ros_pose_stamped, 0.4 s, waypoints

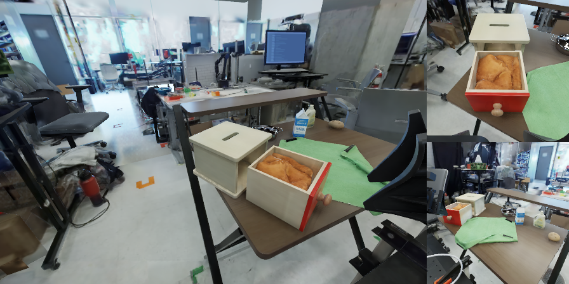R 385 166 100, 76 40 -51, 46 -89 0, 74. Camera 286 460 292, 84 -30 -45, -36 -93 -3
pose: {position: {x: 0.3846, y: 0.1657, z: 0.0998}, orientation: {x: -0.844, y: -0.208, z: -0.480, w: 0.118}}
gripper: {position: 0.0738}

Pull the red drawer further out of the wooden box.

pose: {position: {x: 0.3829, y: 0.1641, z: 0.1001}, orientation: {x: -0.847, y: -0.206, z: -0.477, w: 0.116}}
gripper: {position: 0.0740}
